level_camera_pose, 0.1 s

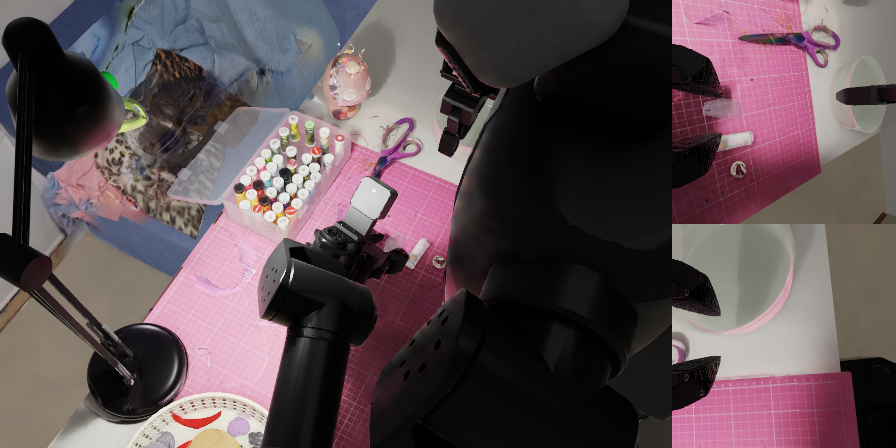R 216 920 721, 3 100 7, -54 7 -84, 41. L 88 920 512, 46 71 54, 76 -1 -65, 35. Camera 964, 0 86 51, 100 0 0
R554730430503600507446507416041 L522730378546571554576499435035

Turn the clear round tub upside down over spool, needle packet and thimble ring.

R555734431504600507447508416042 L516722367544571555579499438037
